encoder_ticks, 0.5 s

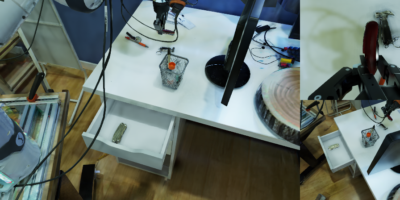R joints 47 63 6 -62 -6 130 -99, 496 613 82, 4 8 -100, -45 -89 -9, 25. Camera 362 -338 748, 5 63 -78, 100 -9 0
2586,2766,2112,1340,1985,3529,922,25

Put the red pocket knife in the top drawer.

2584,2716,2107,1282,1990,3539,945,0
